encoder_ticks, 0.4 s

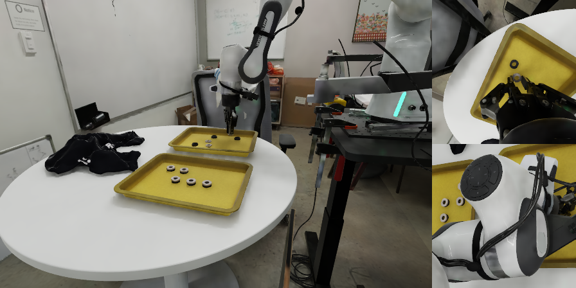R joints -8 45 2 -119 -9 164 -23, 555 -50 43, 0 -2 -100, -44 90 -2, 25. Camera 403 872 342, 21 -91 -36, -97 -22 -1
1957,2561,2071,700,1949,3913,1781,25

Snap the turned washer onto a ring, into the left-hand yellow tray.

1917,2524,2085,639,1943,3934,1743,0
